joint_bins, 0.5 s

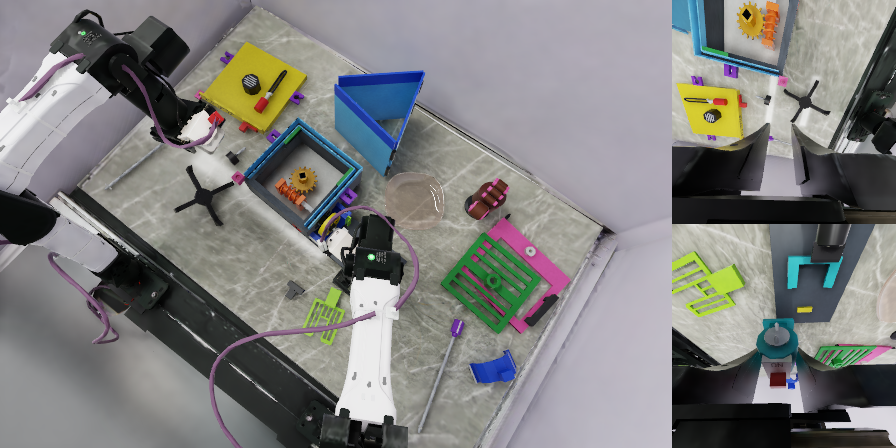R joints 27 104 78 -62 0 -59, 300 -187 91, 3 2 -100, 100 -7 3, 52. L joints 0 98 101 -88 25 81, 315 267 223, 7 -43 -90, -99 -14 -1, 35. Camera 201 -149 883, 20 15 -97, 58 -81 0

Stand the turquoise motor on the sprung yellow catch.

128 157 156 128 128 128 111 128 128 128 128 128 128 102
